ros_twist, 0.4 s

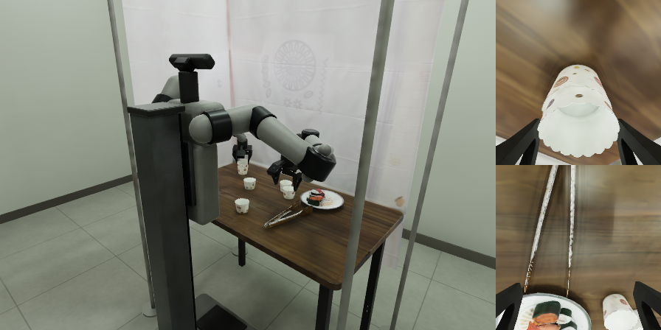R 306 -172 138, 0 4 -100, 0 100 4, 89. L 548 272 70, 11 9 -99, -58 81 1, 60. Camera -627 -767 625, 72 61 -34, 65 -76 0

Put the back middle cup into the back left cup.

right_twist: {linear: {x: 0.000, y: 0.000, z: 0.000}, angular: {x: 0.00, y: 0.00, z: 0.00}}
right_gripper: {position: 0.089}
left_twist: {linear: {x: 0.001, y: -0.001, z: -0.012}, angular: {x: 0.02, y: -0.01, z: 0.00}}
left_gripper: {position: 0.079}
